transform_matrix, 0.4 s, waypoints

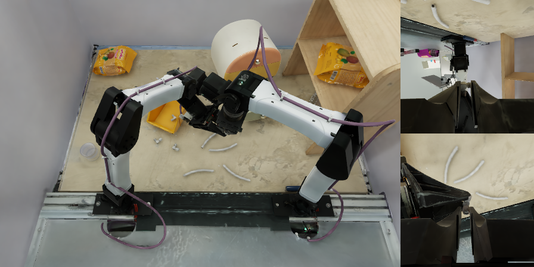R 210 -48 177, 32 -7 -94, -39 -92 -6, 14. L 218 -35 145, -38 -63 -67, 83 -56 5, 19. Camera -168 31 879, 46 1 -89, 1 -100 -1
right matrix: 0.864 -0.389 0.319 0.210 -0.387 -0.919 -0.073 -0.048 0.322 -0.060 -0.945 0.177; gripper: 0.014
left matrix: 0.407 0.829 -0.383 0.218 0.538 -0.556 -0.633 -0.035 -0.738 0.052 -0.672 0.145; gripper: 0.019

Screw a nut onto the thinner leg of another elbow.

right matrix: 0.796 -0.517 0.314 0.208 -0.510 -0.853 -0.111 -0.050 0.325 -0.072 -0.943 0.179; gripper: 0.000
left matrix: 0.402 0.834 -0.378 0.220 0.536 -0.549 -0.641 -0.035 -0.742 0.055 -0.668 0.147; gripper: 0.000
